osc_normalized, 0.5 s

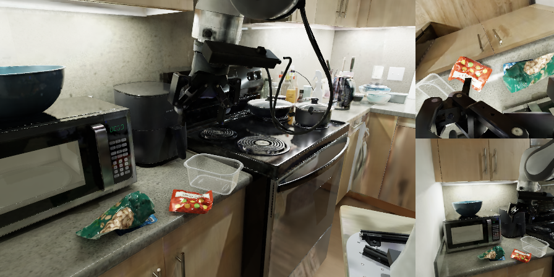R 472 22 310, 18 -2 -98, 63 77 10, 88. Camera 254 519 475, 36 -87 -34, -93 -38 0

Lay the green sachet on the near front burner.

[0.308, 0.017, -0.231, 0.064, 0.045, -0.397, -1.00]
